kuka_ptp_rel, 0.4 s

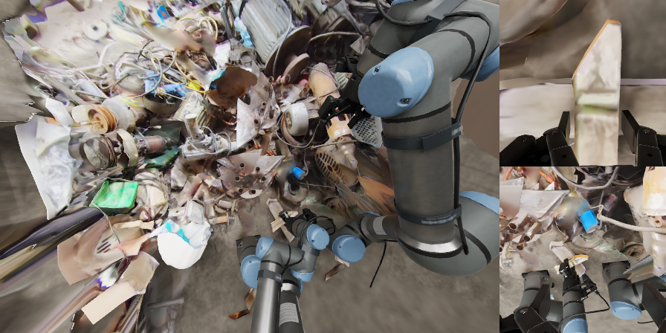R joints -70 -110 -49 -136 102 24, 490 -115 437, -45 6 -89, -14 -99 0, 88. L joints -121 -67 -153 -54 96 38, 129 10 40, -1 12 -99, -94 -35 -4, 53. Camera 385 222 913, 7 -10 -99, -18 -98 9

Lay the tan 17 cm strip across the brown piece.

L: PTP_REL {A1 -0.21, A2 1.87, A3 1.49, A4 -3.55, A5 0.00, A6 -0.21}
L: GRIP(80.3)
